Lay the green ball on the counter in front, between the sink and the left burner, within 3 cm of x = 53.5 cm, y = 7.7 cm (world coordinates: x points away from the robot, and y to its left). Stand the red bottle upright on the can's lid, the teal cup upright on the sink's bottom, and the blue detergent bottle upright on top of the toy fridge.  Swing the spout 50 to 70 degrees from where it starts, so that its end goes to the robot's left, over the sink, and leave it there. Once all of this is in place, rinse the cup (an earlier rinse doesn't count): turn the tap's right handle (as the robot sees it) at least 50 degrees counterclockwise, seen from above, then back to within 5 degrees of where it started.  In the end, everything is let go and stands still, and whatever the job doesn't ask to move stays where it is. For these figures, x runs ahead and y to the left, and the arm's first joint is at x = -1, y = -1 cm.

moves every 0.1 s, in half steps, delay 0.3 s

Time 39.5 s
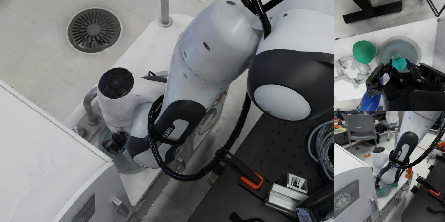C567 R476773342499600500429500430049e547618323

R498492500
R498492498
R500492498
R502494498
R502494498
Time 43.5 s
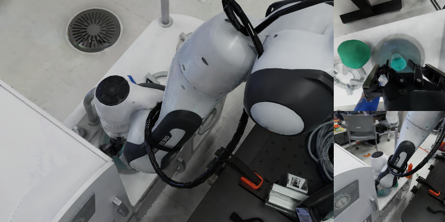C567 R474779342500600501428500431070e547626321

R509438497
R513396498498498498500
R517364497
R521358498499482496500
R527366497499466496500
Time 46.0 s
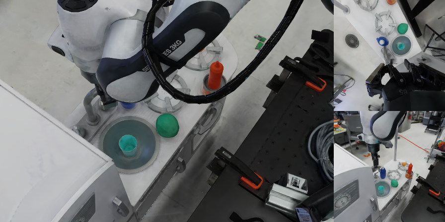C567 R465722356499600499539500408046e559588334

R482526533502488498500
R487524530505494497500
R489522528505496497500
R489522528
R489522527
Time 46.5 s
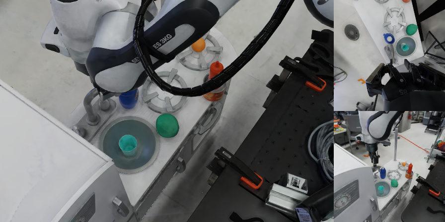C567 R462726360499600498551499414046e558594336

R489524527
R492520523
R492514521505500497500
R495508517505500497500
R495506515505500497500
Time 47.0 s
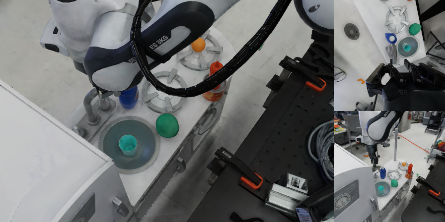C567 R460728362499600498552499414046e557598337

R497504516505500495500
R499504516505500495500
R498504514505500497500
R496504509
R497504504
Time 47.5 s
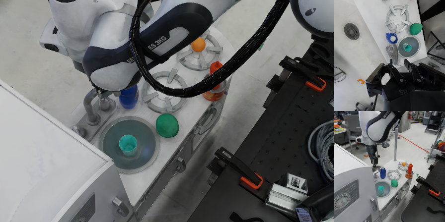C567 R460729363499600498552499415046e557600337

hold
hold
hold
hold
hold
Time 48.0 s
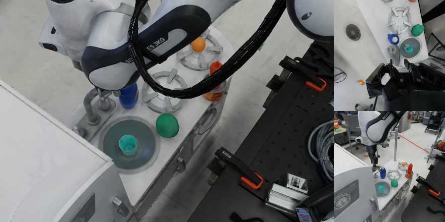C567 R459730364500600500552500415046e556601337

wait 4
R504516501
R504536501
R502548500
R500556502
R495544505502500502460
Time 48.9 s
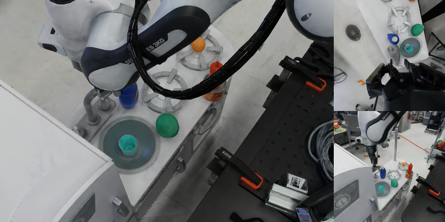C567 R460731364500600500552499414046e556602337

R491528506504500503460
R488516508503500505460
R486508508503500505467
R489506506503500505477
R489506502501500504479
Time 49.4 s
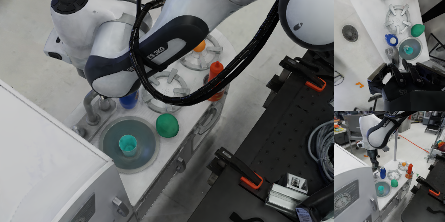C567 R461737363502600499551498414023e556606337

R489506502501500504479
R489506502501500504479
R490506500
R492506501
R492506501
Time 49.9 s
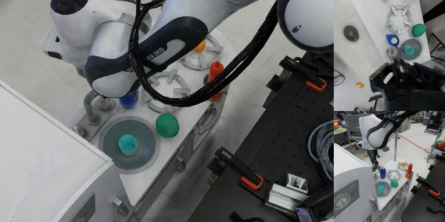C567 R461737364502600500551499414021e555606336

R492506501
R492506497499508504490
R495506495499516504490
R496506489499530504490
R499506486501542504490
R499506482501550504490
R498506479501554504490
R498506479499556506490
R496506479499556508490
